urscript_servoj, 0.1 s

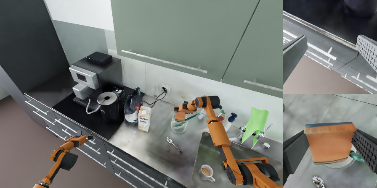R joints 138 -88 -97 -57 4 72 14, 693 -275 365, 54 -1 -84, -14 -99 -7, 59. L joints -81 -90 104 -101 16 46 -21, 558 380 283, 74 -1 -68, 1 -100 2, 73. Torso joints 240. Base. Camera 55 0 1098, 75 1 -66, 1 -100 0
servoj([2.4132, -1.5293, -1.6891, -0.9922, 0.0617, 1.2543, 0.2390]) # right
rq_move(46) # right
servoj([-1.4077, -1.5692, 1.8207, -1.7581, 0.2818, 0.8015, -0.3652]) # left
rq_move(0) # left
set_torso([0.240])
set_base([0.000, 0.000, 0.0000])

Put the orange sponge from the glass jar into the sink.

servoj([2.4156, -1.5293, -1.6891, -0.9961, 0.0617, 1.2548, 0.2390]) # right
rq_move(59) # right
set_base([0.000, 0.000, -0.0001])
